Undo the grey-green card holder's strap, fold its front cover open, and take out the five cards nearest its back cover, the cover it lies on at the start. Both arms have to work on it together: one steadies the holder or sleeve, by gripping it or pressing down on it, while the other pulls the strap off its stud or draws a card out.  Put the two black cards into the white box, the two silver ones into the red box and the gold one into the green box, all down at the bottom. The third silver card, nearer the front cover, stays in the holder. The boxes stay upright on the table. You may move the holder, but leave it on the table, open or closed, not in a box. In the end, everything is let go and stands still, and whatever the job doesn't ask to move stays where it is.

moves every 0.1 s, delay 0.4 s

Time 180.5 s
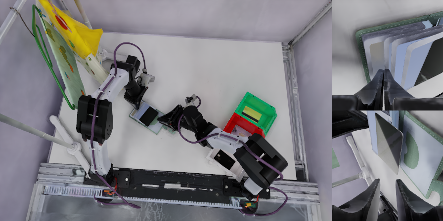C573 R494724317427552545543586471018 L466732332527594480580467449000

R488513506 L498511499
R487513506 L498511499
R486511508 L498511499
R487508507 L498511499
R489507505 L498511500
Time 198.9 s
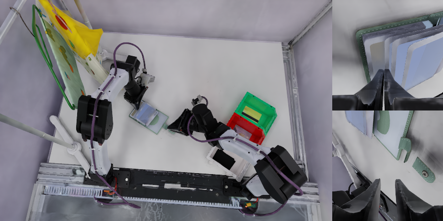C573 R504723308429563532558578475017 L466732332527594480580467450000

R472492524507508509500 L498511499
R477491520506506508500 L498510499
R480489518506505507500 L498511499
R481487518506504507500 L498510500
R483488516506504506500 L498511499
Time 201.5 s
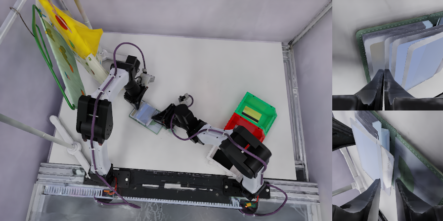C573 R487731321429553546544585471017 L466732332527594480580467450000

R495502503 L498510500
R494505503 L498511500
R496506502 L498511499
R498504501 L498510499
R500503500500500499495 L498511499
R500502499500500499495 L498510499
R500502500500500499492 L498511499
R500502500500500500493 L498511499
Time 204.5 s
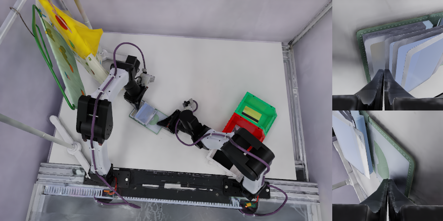C573 R492734316429553546544584470000 L466732332527594480580467450000

R512506490496498496500 L498510499
R511510490496498496500 L498511499
R510507492497498497500 L498510499
R510506493498498497500 L498510500
R508503494498498498500 L498510499
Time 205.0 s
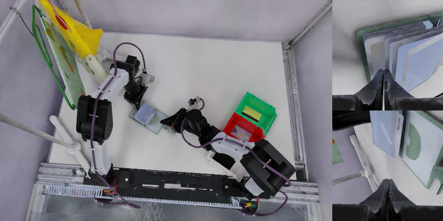C573 R497720315428549549541587473000 L466732332527594480580467450000

R505498497 L498511499
R501495499 L498511499
R499496500 L498510499
L498511499
L498511499
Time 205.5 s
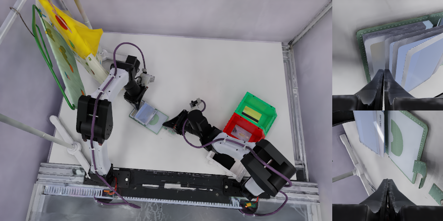C573 R499724313429554546545584471000 L466732332527594480580467450000

L498510499
L499498500
L499486500
L500475500
L501464501
L501466502
L501472500
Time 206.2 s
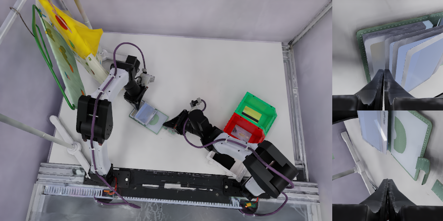C573 R499722312428553545545585472000 L466732332527594480580467450000

R494504504501501501514 L507483491
R488507508501501502509 L515488486
R482510512502501502513 L516494487
R478511516502501503500 L515499488
R480503514503501504500 L508496496504498500500
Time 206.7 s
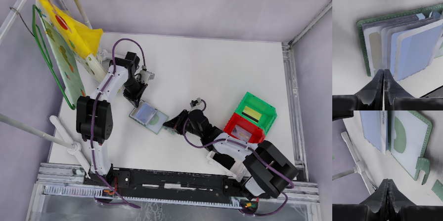C573 R499722312428553545545585472000 L466728333526594480580467450000

R480499513504501504500 L504496501505498499500
R481498511503501504500 L503499503505498499500
R483498511503501504500 L503500503504498499500
R484501510502501503500 L503502503503498500500
R486501508 L502505502503498500500
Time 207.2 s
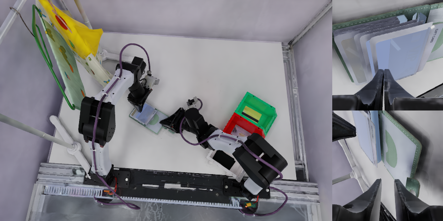C573 R496728315428553545545585471015 L470730328524594477579467448000

R485501508 L502507501
R484501508 L502509501
R484502508 L502511502
R485503508 L502514502
R487502507 L502514502
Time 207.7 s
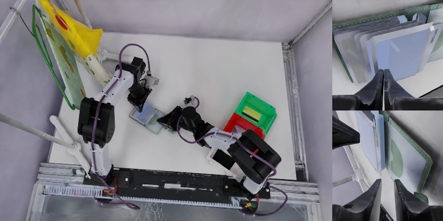C573 R493729318427551545544586473015 L470730328525594478579467449000

R490500505 L502514502
R491498504 L502514502
R492498504 L502514502
R492498504 L502514502
R492498504 L502514502
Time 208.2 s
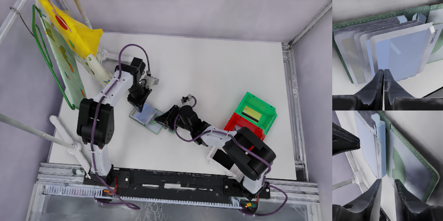C573 R490730319427551545544586473015 L470730328525595479579468448000

R493498503 L502514502
R496499502 L502514502
R498499502 L502514502
L502514502
L502514502
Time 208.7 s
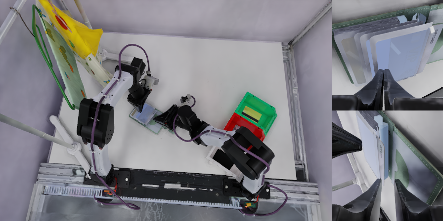C573 R489730320427550546543586473015 L470730328525595480579468449000

L502514502
L502514502
L502514501
L502514502
L502514502
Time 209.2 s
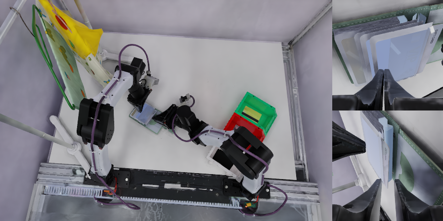C573 R488729320427549547542587473015 L470730328525595480580468449000

L502514502
L502514502
R499502501 L502514502
R497503502 L502514502
R495503503 L502514502
R494503503 L502514502
R493502503 L502514502
R493503503 L502514502
R494503503 L502514502
R495504503 L502514502
R497503502 L502514502
R499502501 L502514502
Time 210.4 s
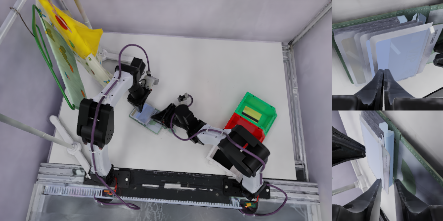C573 R486730322427549547542587474015 L470730328525595480580468449000

L502514502
L502514502
L502514502
L502514502
L502514502
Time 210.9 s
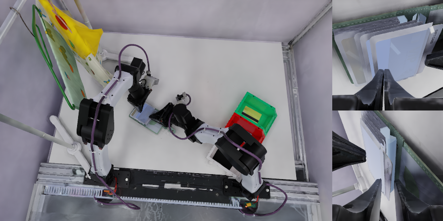C573 R484731323426549547541587474015 L470730328525595480580468449000

L502514502
L502514502
L502514502
L502514502
L502514502
L502514502
L502514502
R499499500500500500495 L502514502
R499499500500500500495 L502514502
R500499500500500500493 L502514502
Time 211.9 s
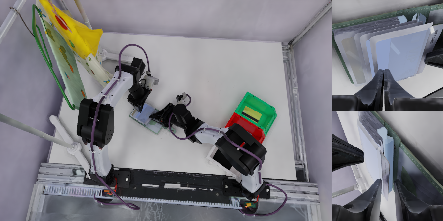C573 R484732323427550547542587473015 L470730328525595480580468449000

R500500500500500500495 L502514502
R500500500500500500495 L502514502
L502514502
L502514502
L502514502
R500500500500500500505 L502514502
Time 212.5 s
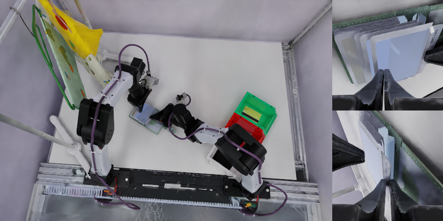C573 R484732323427550547542587473005 L470730328525595480580468449000

L502514502
L502514502
L502514502
L502514502
L502514502
L502514502
L502514502
L502514502
L502514502
L502514502
L501514502
L502514502
R503500499 L502514502
R505500497 L502514502
R508501495 L502514502
R510501494 L502514502
R513502492 L502514502
R515502491 L501514502
R518503489 L501514502
R521503487 L500514503
R523503485 L499514503
R523503484498499498500 L498514504
R525501483498499497500 L497514505502501503500
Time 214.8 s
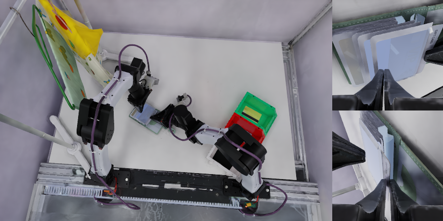C573 R485731322426548548540588474004 L471730328526594479580466450000

R526498484498499498505 L497514505502501503500
R525486486 L497514505502501503500
R525476487 L497514505502501503500
R500500500500500500500 L497514505502501503500
R500500500 L497514505502501503500
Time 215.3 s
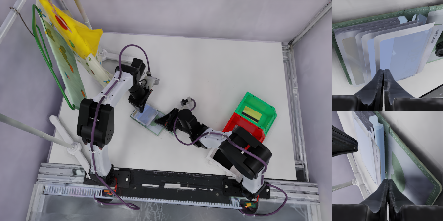C573 R489732318427549548541587473000 L472730327528593479579465450000

R499509501 L497514505502501503500
R504505498 L497514505502501503500
R503501498 L497514505502501503500
R503501498 L497514505502501503500
R499500500500500500514 L497514505502501503500
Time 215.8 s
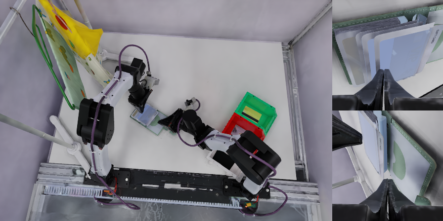C573 R494729316428550548542587472000 L472730327528593479579465450000

R495499501500499501508 L497514505502501503500
R492498503500499501511 L497514505502501503500
R488497505 L497514505502501503500
R485498506500498501508 L497514505502501503500
R485502505499498500505 L497514505502501503500
R488507503 L497514505502501503500
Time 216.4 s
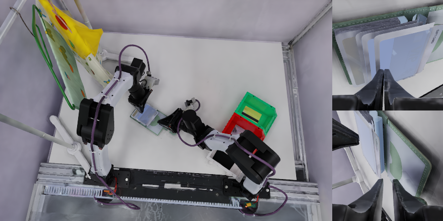C573 R494730316428550548542586472010 L472730327528593479579465450000

R490510502497498499500 L497514505502501503500
R493509500 L497514505502501503500
R492508501 L497514505502501503500
R491507501 L497514505502501503500
R492506501 L497514505502501503500
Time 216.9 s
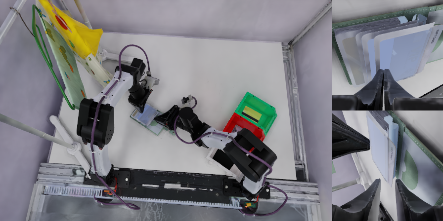C573 R489728319427548548541588474017 L472730327528593479579465450000

R491507500 L497514505502501503500
R491507500 L497514505502501503500
R492506500 L497514505502501503500
R493505500 L497514505502501503500
R496504499 L497514505502501503500
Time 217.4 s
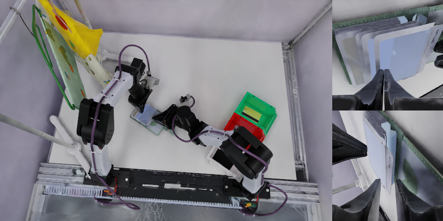C573 R488730321427549548541587473017 L472730327528594479579465450000

R496503499 L497514505502501503500
R496503499 L497514505502501503500
R496503499 L497514505502501503500
R496503498 L497514505502501503500
R498502498 L497514505502501503500
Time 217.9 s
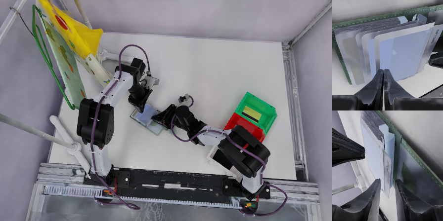C573 R487731321427549547541587473017 L472730327528594479579465450000

R499501498 L497514505502501503500
L497514505502501503500
L497514505502501503500
L497514505502501503500
L497514505502501503500
L497513505502501503500
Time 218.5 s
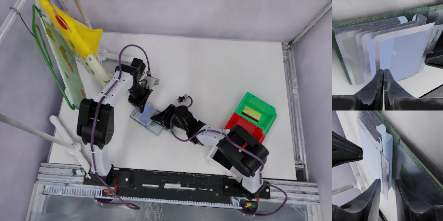C573 R486732321427550546542587473017 L472730327528594479579465450000

R500500500500500500495 L497514505502501503500
R500500500500500500495 L497514505502501503500
R500499500501500500492 L497514505502501503500
R500499500501500500494 L497514505502501503500
R500500500501500500495 L497513505502501503500
R500500500500500500495 L497514505502501503500
L497514505502501503500
L497514505502501503500
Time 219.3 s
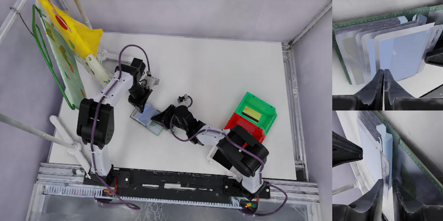C573 R486732321427550546542587472008 L472730327528594479579465450000

L497514505502501503500
L497514505502501503500
R500500500501500500505 L497514505502501503500
L497514505502501503500
L497514505502501503500
L497513505502501503500
L497514505502501503500
L497514505502501503500
L497514505502501503500
L497513505502501503500
L497513505502501503500
L497513505502501503500
L497513505502501503500
L497513505502501503500
L497513505502501503500
L498503503502501503500
L499493502502501503500
L495488505502501503500
L491482508503501503500
L484486514503501502500
L481490516
L482494513
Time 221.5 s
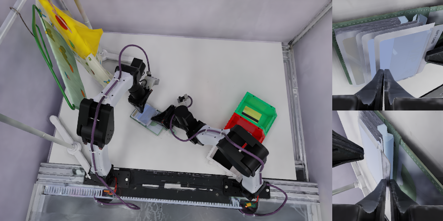C573 R486731321427549546541587473004 L472730327528594479579465450000

L488502507
L495505502
L499506501
L500508501
L500509500
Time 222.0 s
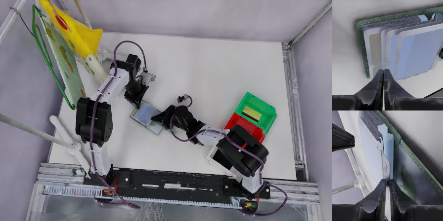C573 R485731321426549547541587474004 L467729332526595481580468449000

L499509499
L499509500
L500509500
L500508500
L499508500
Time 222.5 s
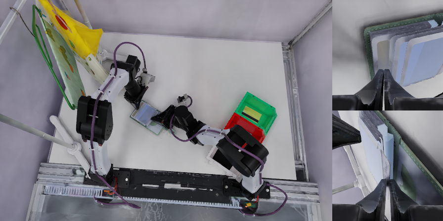C573 R485731321426549547541587474004 L466732332526595481580468449000

L499507499
L499507498
L499507498
L499507498
L499507498
L499507498
L499507498
L499507498
L499507498
L499507498
L499507498
L499507498
R503501498 L499507498
R506502497 L499507498
R508502495 L499507498
R510502494 L499507498
R511502494 L499507498
R513502493 L499507498
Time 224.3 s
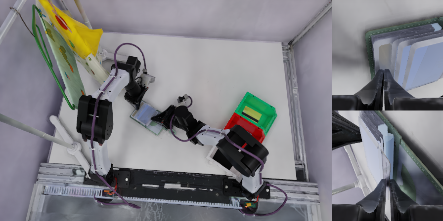C573 R485731321426549547541587473004 L466733332526595481580468449000

R515502493 L499507498
R516502492 L499507498
R517502493 L499507498
R518501493 L498507499
R518501492 L498507499
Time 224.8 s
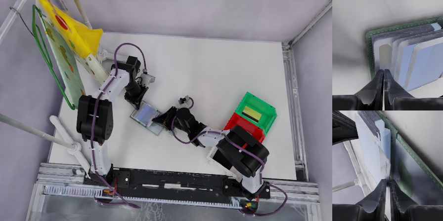C573 R487732319426547547540588474004 L466733332526595481580467449000

R518500492 L498507499
R521495492 L498507499
R521486493 L498507499
R521474494 L498507499
R520468495 L498507499
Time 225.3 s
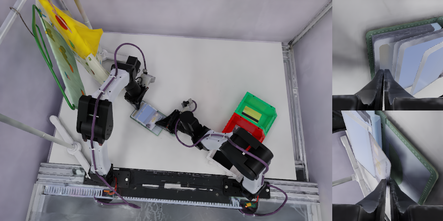C573 R491733315426549546541587473004 L466733332527594480579467449000

R519463496502501503500 L498507499
R519462496502501503500 L498507499
R514472499 L498507499
R509483501 L498507499
R505492503 L498507499
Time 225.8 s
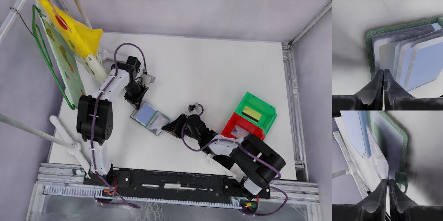C573 R499730310427552545544585472003 L466733332527594480579467449000

R504495504 L498507499
R503493505 L498507499
R503492506 L498507499
R502491505502501502500 L498507499
R501491504502500502500 L498507499
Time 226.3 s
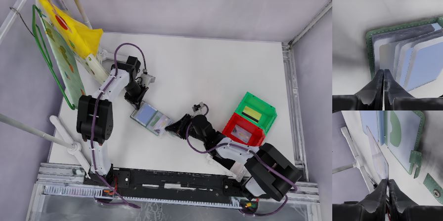C573 R502724308427551545543586472003 L466733332527594480579467449000

R499492502 L498507499
R499494501 L498507499
R499497501 L498507499
R499498501 L498507499
R499498501 L498507499
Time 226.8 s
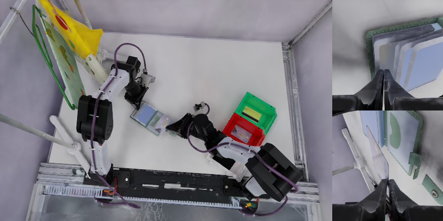C573 R503723309427551545542586472003 L466733332527594480579467449000

R499498501 L498507499
R499498501 L498507499
R499498501 L498507499
R499499501 L498507499
R499499501 L498507499
R499498501 L498507499
R499499501 L498507499
R499498501 L498507499
R511489499502494496500 L499497499
R522479498503487491500 L499486500
R532470496503481487500 L500476500
R535468493503476484500 L500466502
R537480483500473481500 L501468502
R541494474496471477500 L501473502
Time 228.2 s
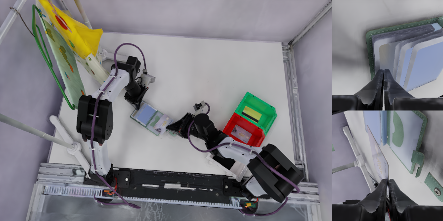C573 R504721309426551544544586474003 L466733332527594480579467449000

R544502469493471476500 L501480498
R546502469493471477500 L501482499
R547501468494470478500 L501482501
R548503468494470479500 L501482502
R549507468493470479500 L501484502
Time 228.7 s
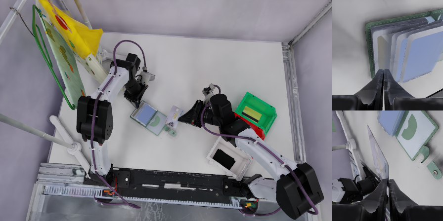C573 R516704313425557535559580496003 L466730332526594480580467449000

R550512468492471479500 L501487501
R551515468491471479500 L500490500
R552514469491471479500 L501493501
R554513471492472479500 L501496501
R556513473493472479500
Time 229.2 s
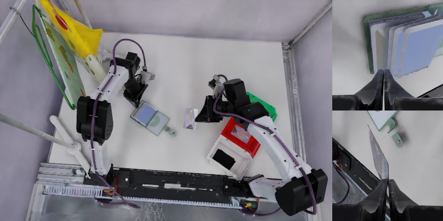C573 R532698311433572518575564520003 L466727332525594479580468449000

R557513473493473479500
R557512474493473479500
R556511475494473479500
R556509476494473479500
R554508477493474479500
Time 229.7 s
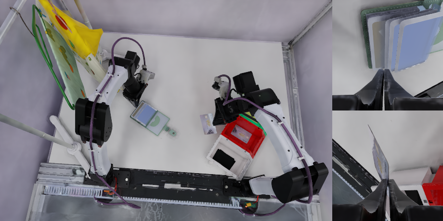C573 R549699307448585502577546544003 L466725332526595481580468449000

R549506479493477481500
R542505481493480484500
R530503482492486488500
R525503483491488490500
R522502482491490491500
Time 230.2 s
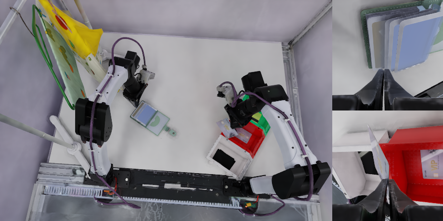C573 R565701304466594495570528566003 L466725332526595481580468449000

R522502482491492491500
R520502482491493492500
R518502481491494493500
R517502480491494493500
R517502479490495493500
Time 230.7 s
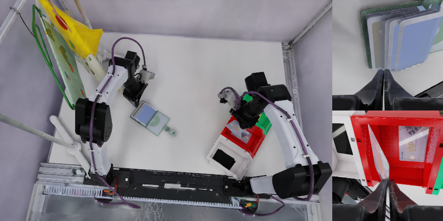C573 R575702304480598493560518578003 L466725332526595481580468449000

R516501478490495493500
R513501478490496495500
R510501478490498496500
R508501477490499497500
R506501478490500497500
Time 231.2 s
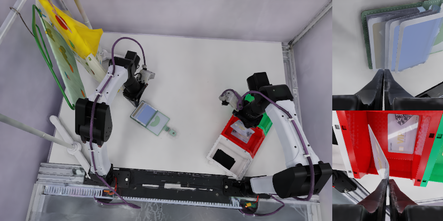C573 R580703304487599493554513583003 L466725333526595481580468448000

R506501478490500497500
R505501478490500497500
R504500480490500498500
R503499484493500498500
R502499490495500499500
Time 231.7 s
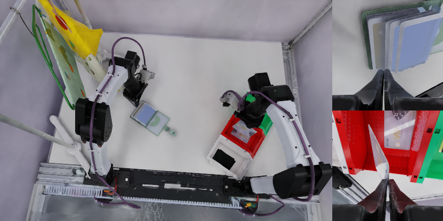C573 R582703304489599493552512584003 L466725333526595481580468448000

R501500495
hold
hold
hold
hold
